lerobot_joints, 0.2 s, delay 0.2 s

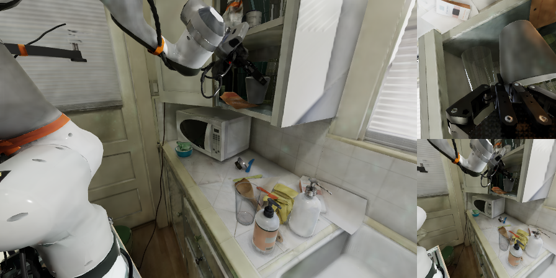R joints -29 -19 27 -127 -39 153 77, 629 -41 483, 68 -41 -61, 65 73 23, 10. Camera 16 -365 511, 66 66 -37, 71 -71 0
{"j1.pos": -28.9, "j2.pos": -18.6, "j3.pos": 26.9, "j4.pos": -127.0, "j5.pos": -38.6, "j6.pos": 153.2, "j7.pos": 77.0, "grip.pos": 11}

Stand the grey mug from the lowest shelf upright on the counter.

{"j1.pos": -17.0, "j2.pos": -38.0, "j3.pos": 28.5, "j4.pos": -139.9, "j5.pos": -29.3, "j6.pos": 143.7, "j7.pos": 79.7, "grip.pos": 0}
